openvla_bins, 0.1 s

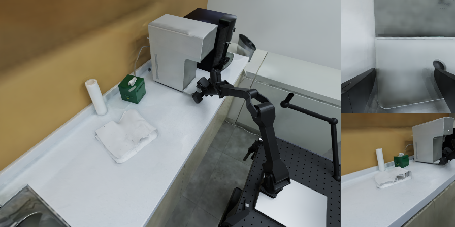R 163 -142 1112, -56 -7 82, 64 -66 38, 70. Camera 760, 0 -67 -74

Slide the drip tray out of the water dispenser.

130 128 128 128 128 128 205
